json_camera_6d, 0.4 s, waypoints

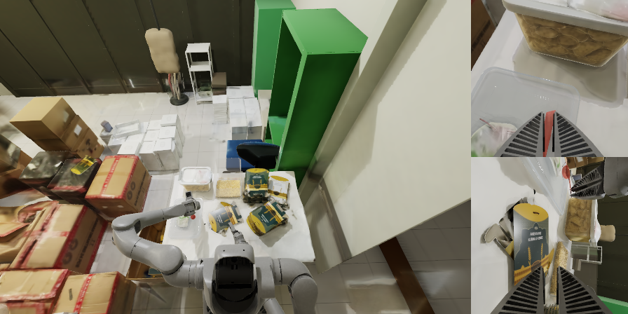R -32 454 1291, -36 -37 85, -19 -87 -46, 18. L -301 350 1415, -11 20 97, 96 -23 16, 12. Camera 1388, -2 -63 -78
{"right": {"position": [-0.032, 0.454, 1.291], "rotation": [-0.912, 0.332, -0.242, -0.193, -0.867, -0.460], "gripper": 0.018}, "left": {"position": [-0.301, 0.350, 1.415], "rotation": [-0.255, -0.952, 0.167, 0.960, -0.230, 0.159], "gripper": 0.012}}

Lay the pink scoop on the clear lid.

{"right": {"position": [-0.033, 0.453, 1.291], "rotation": [-0.912, 0.332, -0.242, -0.194, -0.867, -0.459], "gripper": 0.020}, "left": {"position": [-0.305, 0.364, 1.430], "rotation": [-0.271, -0.949, 0.164, 0.955, -0.243, 0.170], "gripper": 0.000}}
